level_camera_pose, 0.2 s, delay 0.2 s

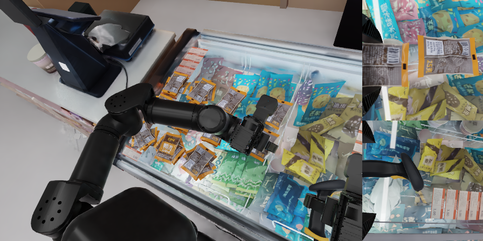R 182 705 110, 14 94 31, 91 0 -42, 94. L 43 809 348, 21 94 27, 78 0 -62, 67. Camera 820, -26 83 50, 96 30 0
R545676278514594531591500458094 L511702337521594527578500438067

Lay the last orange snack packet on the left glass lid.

L509699336521594526578500438094
